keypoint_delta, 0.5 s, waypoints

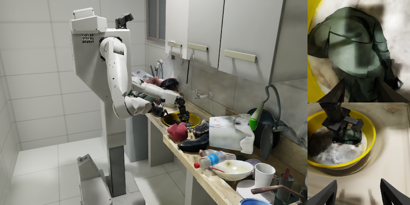R 88 697 1637, 70 54 47, 58 -4 -81, 58. L 277 869 1858, 23 97 3, -96 23 -14, 41. Base. Head 0 57. Camera 799, 0 34 94, 100 0 0

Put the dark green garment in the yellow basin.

R499501499503499498497501505 L504497495458509494541489505 B500500500
